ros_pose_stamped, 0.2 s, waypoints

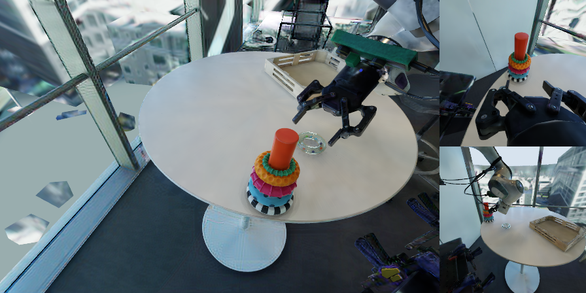R 496 191 128, -11 79 -61, 99 14 0, 88. Camera 291 530 438, 61 -34 -71, -49 -87 0
pose: {position: {x: 0.4963, y: 0.1908, z: 0.1276}, orientation: {x: -0.589, y: -0.676, z: -0.292, w: 0.335}}
gripper: {position: 0.0877}

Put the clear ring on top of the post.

pose: {position: {x: 0.5099, y: 0.1496, z: 0.1006}, orientation: {x: -0.604, y: -0.656, z: -0.304, w: 0.335}}
gripper: {position: 0.0878}
